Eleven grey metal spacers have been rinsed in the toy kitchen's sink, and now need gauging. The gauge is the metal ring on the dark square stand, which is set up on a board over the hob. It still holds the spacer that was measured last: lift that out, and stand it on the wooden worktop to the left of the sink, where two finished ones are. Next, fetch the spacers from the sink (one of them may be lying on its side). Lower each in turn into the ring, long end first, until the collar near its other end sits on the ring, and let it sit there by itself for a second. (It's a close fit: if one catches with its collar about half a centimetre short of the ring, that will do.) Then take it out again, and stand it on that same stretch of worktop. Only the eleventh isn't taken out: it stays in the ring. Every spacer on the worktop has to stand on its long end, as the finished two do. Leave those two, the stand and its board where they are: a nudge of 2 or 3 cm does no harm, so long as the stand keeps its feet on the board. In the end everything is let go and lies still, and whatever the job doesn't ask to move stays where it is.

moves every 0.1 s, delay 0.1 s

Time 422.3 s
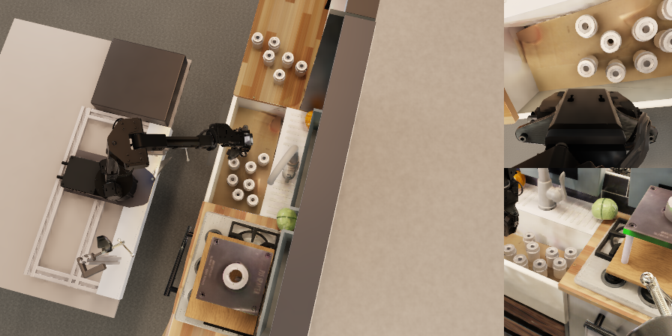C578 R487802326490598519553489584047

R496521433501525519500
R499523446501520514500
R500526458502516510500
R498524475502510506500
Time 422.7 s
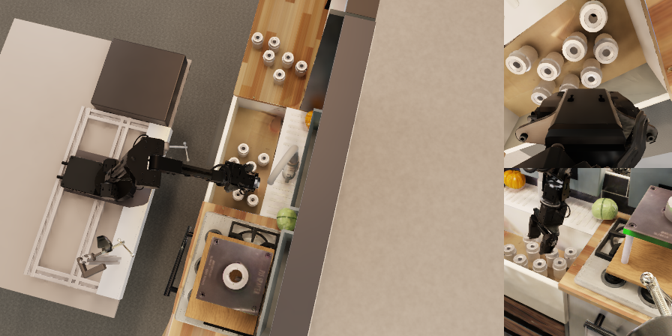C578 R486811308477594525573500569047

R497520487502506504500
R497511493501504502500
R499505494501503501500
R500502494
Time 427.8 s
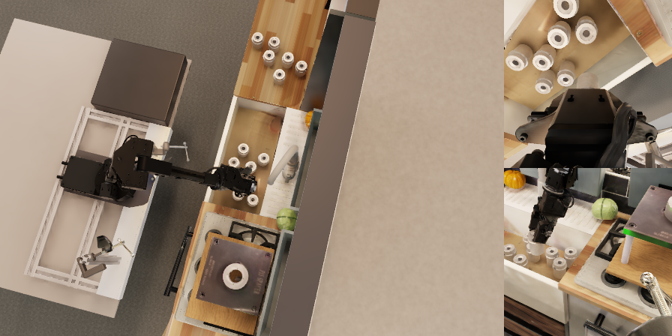C578 R483793306478592532588505547030

R505438450498531496490
R504441447498533496490
R503443444498534497490
R503446441499533497490
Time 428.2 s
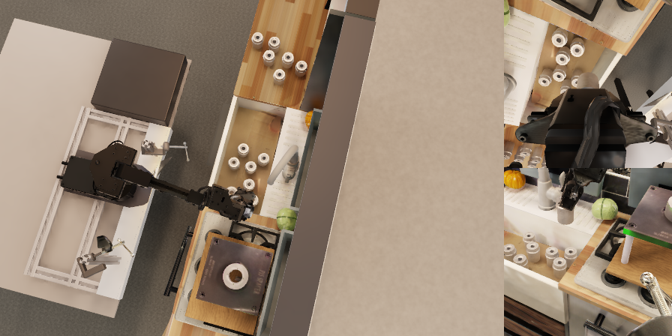C578 R486772289492593536600506508030

R502450438499533497490
R501459436498531497490
R500468434498528498490
R499480436499524499490
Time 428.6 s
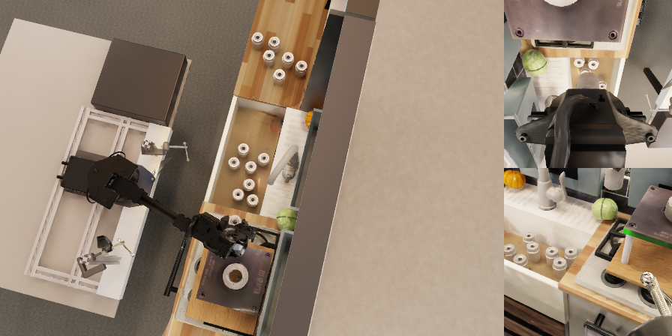C578 R488756269508594533595503470030

R498487437499521499490
R497499446499517499490
R496508453498514498490
R494512469498509499490
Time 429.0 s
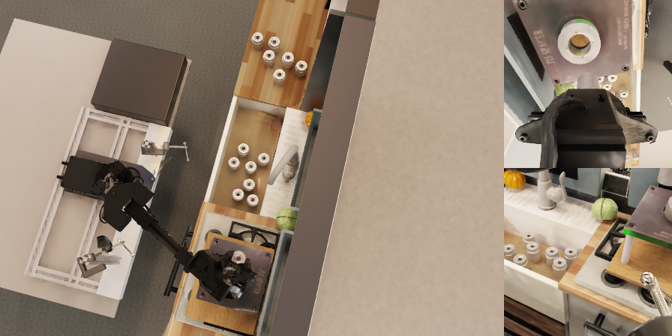C578 R490756250514594531588503452030

R494510482498506499490
R493502491499504499490
R492498493499503500490
R493495493
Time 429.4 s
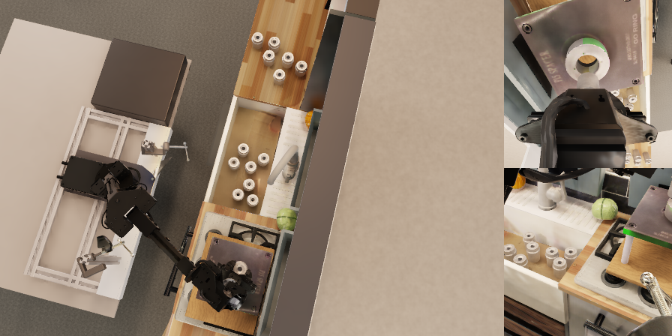C578 R490760248515594530586503449030

R493494492498503499490
R493494492499503499490
R493493492
R494495494
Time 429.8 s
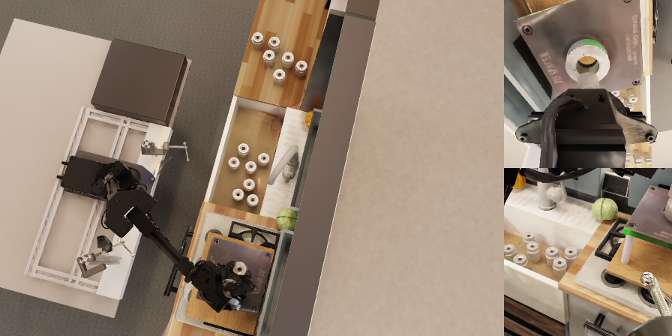C578 R490760247516594530585502448030

R496495496
R498496499
hold
hold
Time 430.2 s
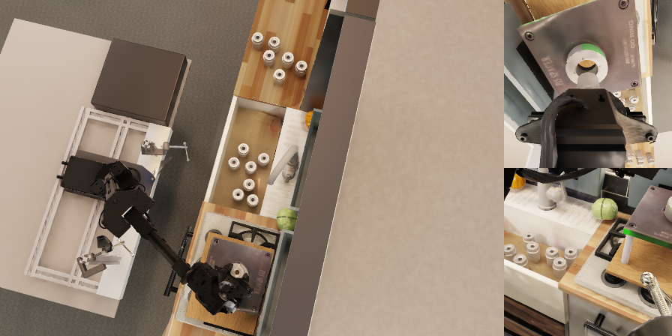C578 R489759246517594529585501447030

hold
R497500498
R495500496500499501490
R495500495
R496500494
R498501496
R499502498
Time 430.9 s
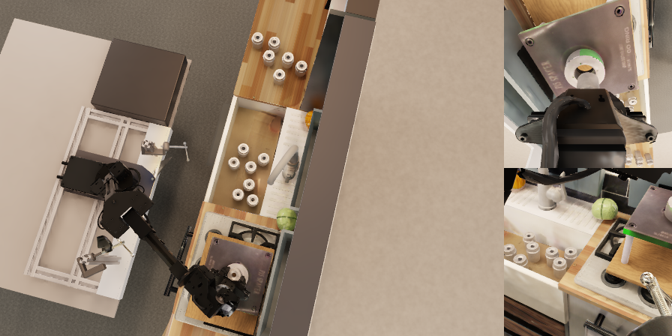C578 R487758244517594529584501446030

R500503499
R500503500
R501503500
R501502500
R500502500
R500502500
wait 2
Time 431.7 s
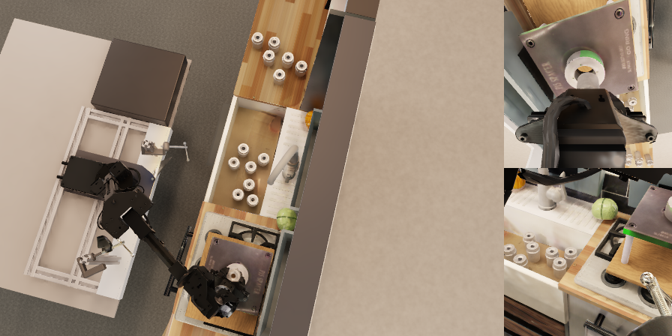C578 R487759244516594529585501447030

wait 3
R502504500
R505507500
R504509499
R502511500
R501512502
R501511502501500501490
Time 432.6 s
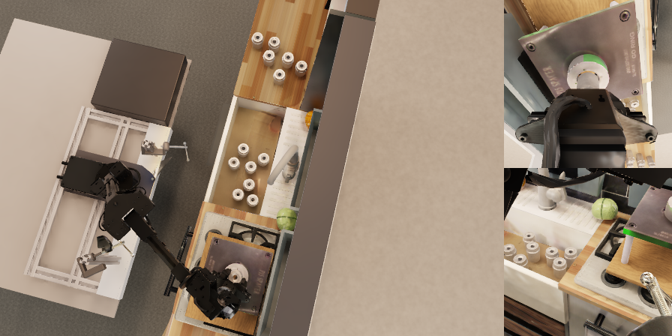C578 R488763243516594529584502447030

R500509502
R500510502
R500514502500499501490
R499513502
